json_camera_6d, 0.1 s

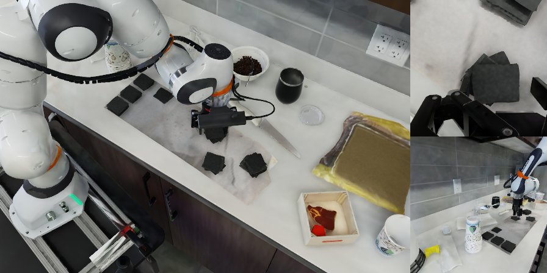R 26 -16 1254, -1 59 81, -99 8 -8, 76. Camera 1043, 0 -57 -82
{"arm": {"position": [0.026, -0.016, 1.254], "rotation": [0.113, 0.803, -0.585, -0.993, 0.084, -0.078], "gripper": 0.076}}

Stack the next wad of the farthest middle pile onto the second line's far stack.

{"arm": {"position": [0.030, -0.017, 1.255], "rotation": [0.130, 0.815, -0.565, -0.991, 0.110, -0.071], "gripper": 0.076}}
